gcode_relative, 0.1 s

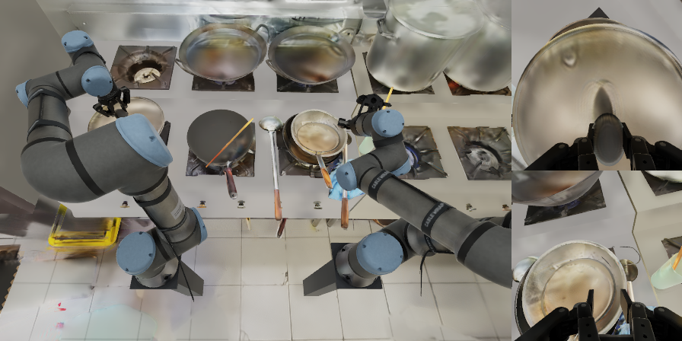R 477 -347 228, 58 1 -81, -17 -98 -13, 37. L 514 521 240, 0 0 -100, 75 -67 0, 35. Camera -173 32 1069, 48 -2 -88, 0 -100 2

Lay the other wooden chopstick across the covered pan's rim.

T1 G91 G1 X-0.2 Y-24.9 Z1.6 A-1.2 B-3.7 C1.3 S36.4
T2 G91 G1 X0.0 Y0.0 Z0.0 A0.0 B0.0 C0.0 S0.5
